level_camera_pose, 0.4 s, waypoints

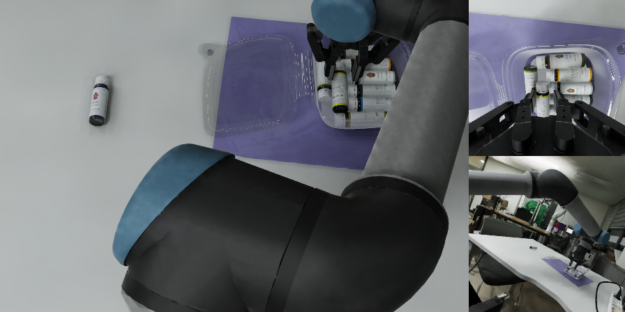R 165 956 666, -5 99 -10, 100 5 -2, 30. Camera 1007, 0 88 48, 100 0 0
R541739416495599490600505498030

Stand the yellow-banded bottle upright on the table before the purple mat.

R540740417495599490600505498030
